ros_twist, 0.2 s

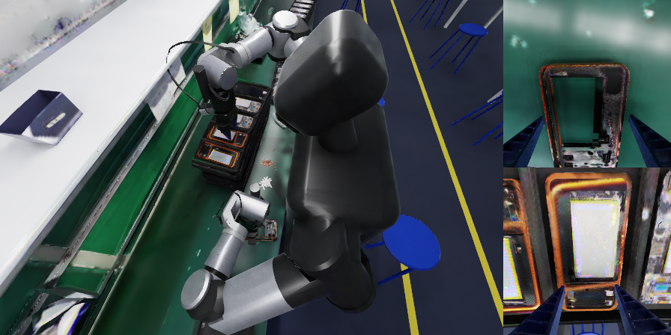R 334 -231 259, 0 -2 -100, -9 -100 2, 56. L 171 80 23, 0 0 -100, 21 -98 0, 96. Camera 127 285 884, 12 -50 -86, -97 -23 0

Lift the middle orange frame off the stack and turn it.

right_twist: {linear: {x: 0.037, y: -0.004, z: 0.007}, angular: {x: 0.00, y: 0.01, z: 0.00}}
right_gripper: {position: 0.055}
left_twist: {linear: {x: 0.000, y: 0.000, z: 0.000}, angular: {x: 0.00, y: 0.00, z: 0.00}}
left_gripper: {position: 0.097}
